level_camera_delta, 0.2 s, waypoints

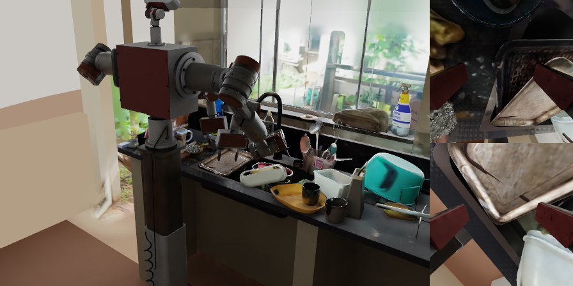R 65 785 1924, -19 97 16, 96 14 25, 84. L 12 808 2201, 16 98 -8, 91 -17 -37, 84. Base. Camera 867, 0 34 94, 100 0 0

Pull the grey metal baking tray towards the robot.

R437517524507483498500 L499500500500500500500 B500500500
